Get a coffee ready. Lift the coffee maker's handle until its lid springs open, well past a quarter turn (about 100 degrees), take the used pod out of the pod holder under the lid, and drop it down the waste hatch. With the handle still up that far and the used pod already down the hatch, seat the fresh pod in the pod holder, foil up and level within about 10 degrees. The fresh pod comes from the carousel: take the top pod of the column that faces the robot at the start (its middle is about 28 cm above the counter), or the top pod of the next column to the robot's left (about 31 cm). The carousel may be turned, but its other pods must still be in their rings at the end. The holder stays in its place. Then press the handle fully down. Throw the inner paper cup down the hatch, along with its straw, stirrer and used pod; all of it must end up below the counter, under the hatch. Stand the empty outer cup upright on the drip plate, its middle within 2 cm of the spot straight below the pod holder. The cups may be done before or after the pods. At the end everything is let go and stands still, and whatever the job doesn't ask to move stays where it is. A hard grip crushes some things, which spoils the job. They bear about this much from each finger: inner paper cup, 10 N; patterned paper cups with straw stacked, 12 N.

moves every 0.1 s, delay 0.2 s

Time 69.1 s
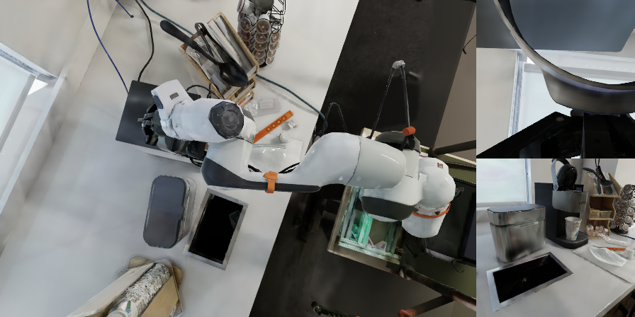C584 R433687298429568517477500403000e592668259

R550510489499500497500
R553510488499500497500
R557512487499500496500
R561513486499500495500
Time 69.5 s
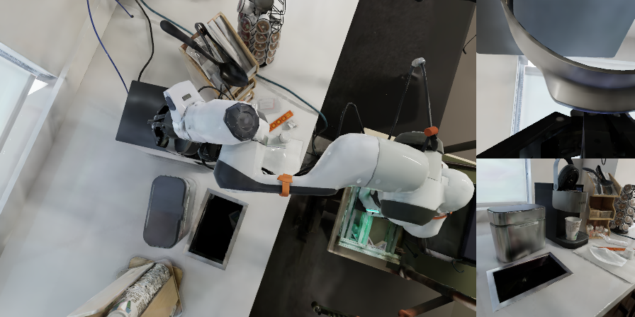C584 R441685296430569516477500403000e600660258

R565516485499500495500
R567517484499500496500
R567519484499500496500
R565517484500500496500
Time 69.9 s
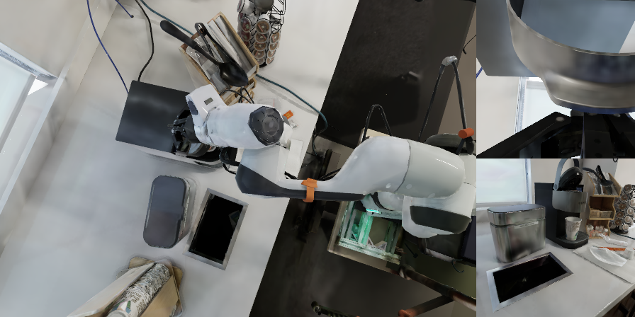C584 R455686293433573516477500403000e613652255

R558516485499500496500
R552513487499500495500
R544514489499500494500
R538515491499500493500
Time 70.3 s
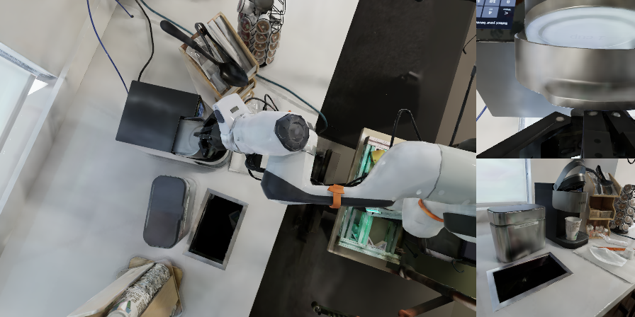C584 R472693289439578514477499403000e626647252

R530516492499500494500
R525516494500500495500
R519515496500500497500
R515513497500500498500
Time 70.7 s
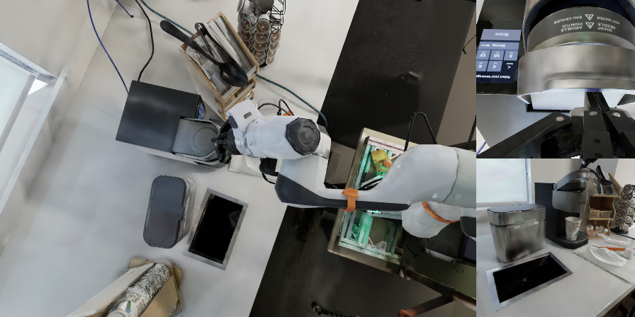C584 R482700286446583512477499403000e632645250

R512510498501500499500
R509507498501500499500
R506505499
R504503500501500500500
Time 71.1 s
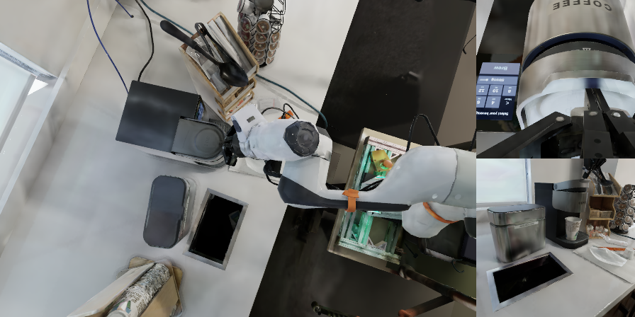C584 R487707285451586511477499403000e634645250

R502501500
R501499501
R499497501
R500499501
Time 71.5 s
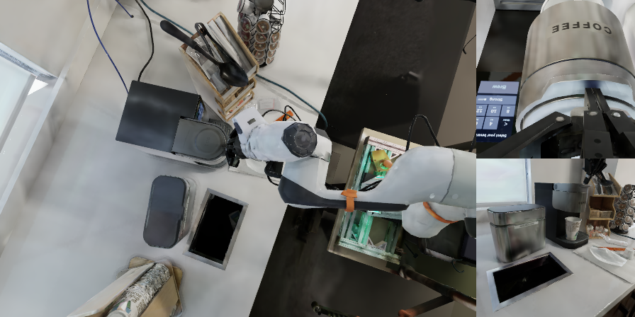C584 R489711285453588510477499403000e634645249

R499501501
R499502501
R499502501
R499502501
R499502501
R499502501
R499502501
R499502501
R499502501
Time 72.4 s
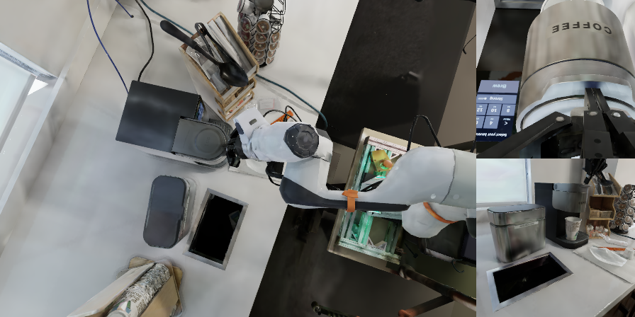C584 R489711284452587511477499403000e635644249

R499502501
R499502501
R499502501
R499502501
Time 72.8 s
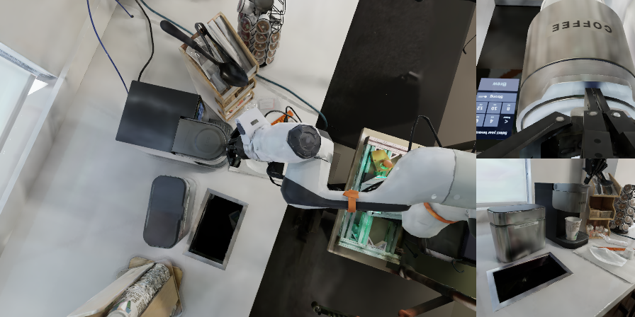C584 R489711284451586511477499403000e635644249

R499502501
R499502501
R502493500501500499540
R506483499501500499540
R520474496501500501540
R534465493501500503540
R542462491502500505540
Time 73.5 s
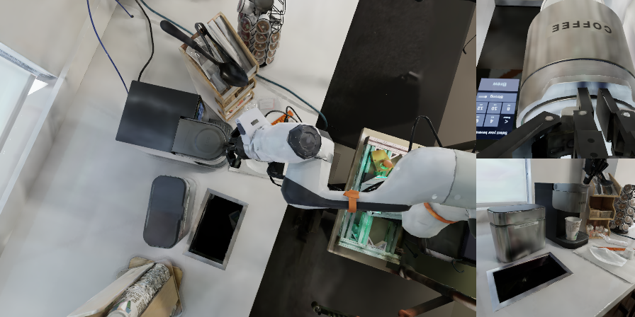C584 R490711284451586511477499403016e637644249

R545463490502500506540
R538470492502500505540
R528477494502500504540
R515482497502500503531
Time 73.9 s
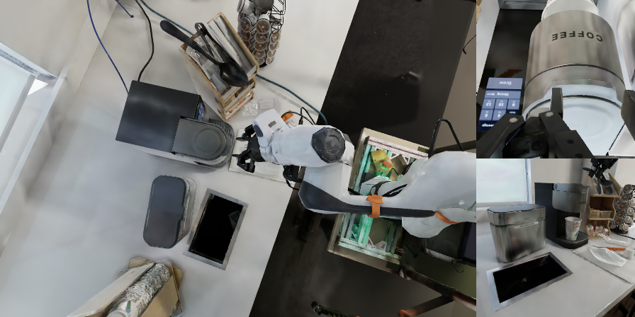C584 R499705282448585512477499403052e647643246

R506485500501500502522
R499486501501500502513
R496485502
R495485502
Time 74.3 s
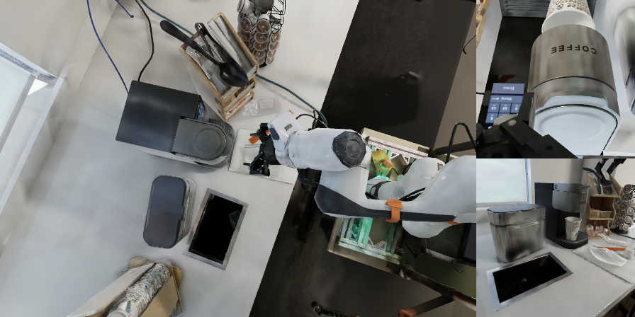C584 R506704280447584512477499403086e655643245

R495484502
R495484502
R496487502
R497492501
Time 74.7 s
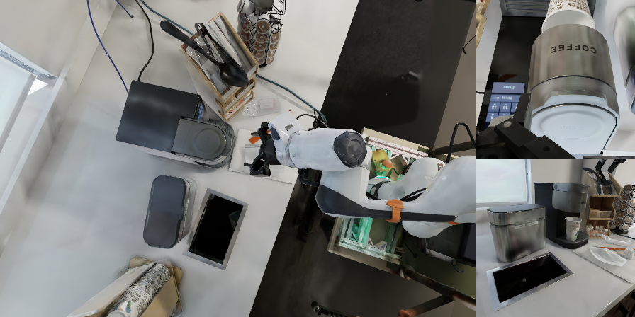C584 R506702281447584512477499403088e655643244

R498497500
hold
R499502499
R499502499
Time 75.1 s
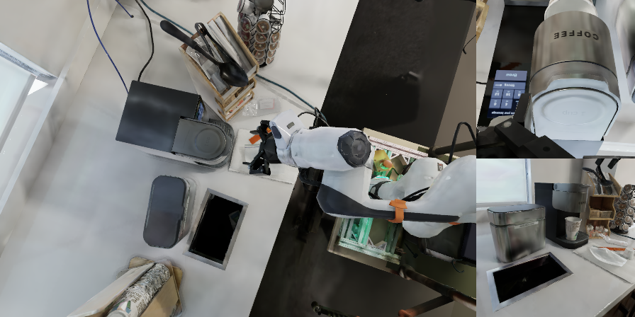C584 R505699281445583513477500403088e655643244

R500502500
R500502500
R500502500
hold
hold
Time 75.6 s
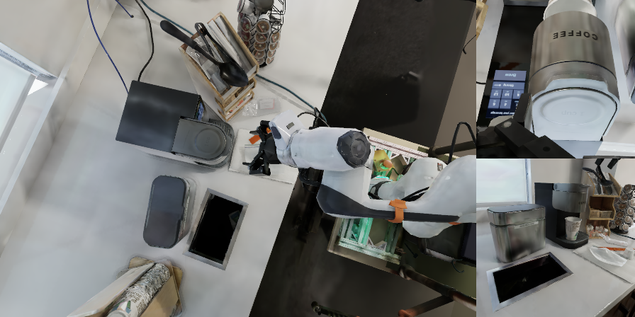C584 R505699281445583513477500403088e655643245

hold
hold
hold
hold
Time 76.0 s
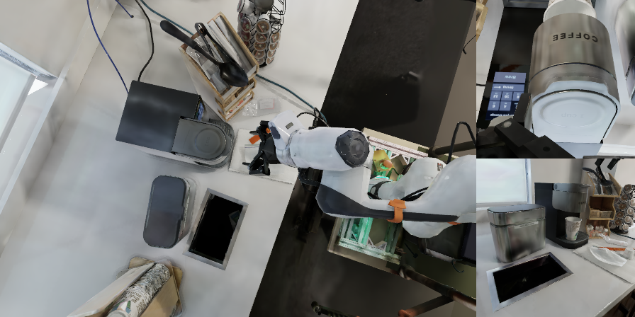C584 R505700281446583513477500403088e655643245

hold
hold
hold
hold
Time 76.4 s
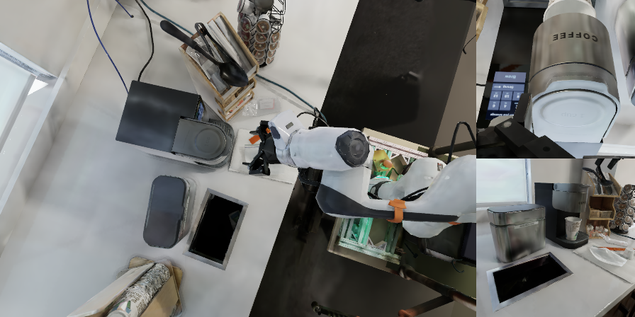C584 R505700281446583513477500403088e655643245

hold
hold
hold
hold
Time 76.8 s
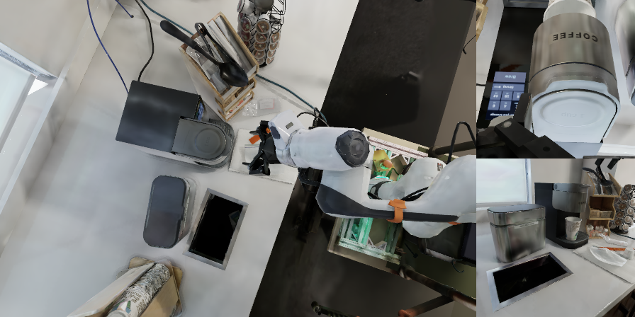C584 R505700281446583513477500403088e655643245

hold
hold
hold
hold
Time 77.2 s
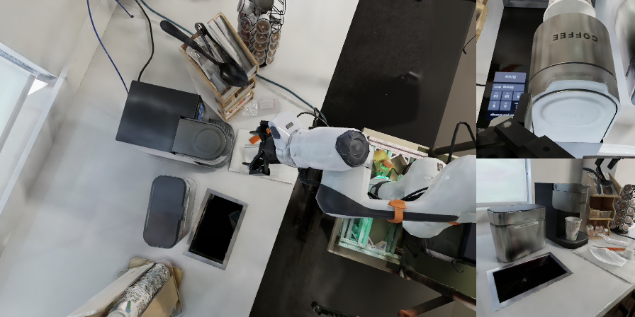C584 R505700281446583513477500403088e655643245

done
